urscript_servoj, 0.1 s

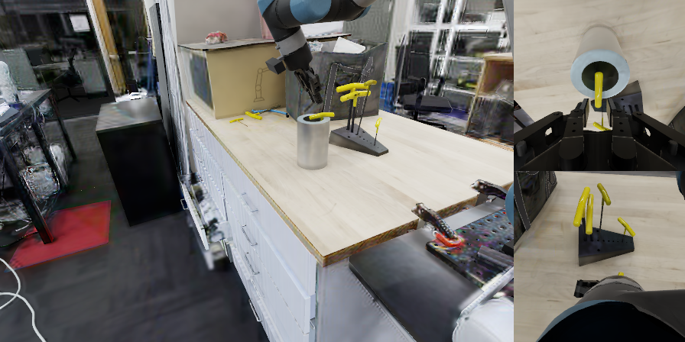R joints -175 -64 89 -107 -115 288, 606 83 222, -8 -43 -90, 98 -19 0, 25. Camera -100 571 440, 82 -33 -48, -40 -91 -7
servoj([-3.0565, -1.1217, 1.5521, -1.8701, -2.0033, 5.0226])
rq_move(180)

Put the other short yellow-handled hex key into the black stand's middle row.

servoj([-3.0575, -1.1178, 1.5554, -1.8737, -2.0030, 5.0227])
rq_move(181)
